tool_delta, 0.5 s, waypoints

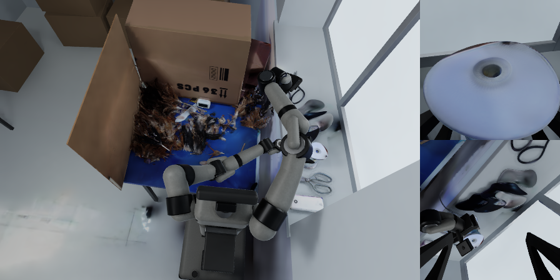R 357 872 683, 38 92 9, 67 -35 65, 89. L 528 1105 497, 93 22 -30, -31 0 -95, 78. Camera 1392, 1 89 46, 100 -1 0

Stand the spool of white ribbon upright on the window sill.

R500500500500500500500 L502499502500500500512
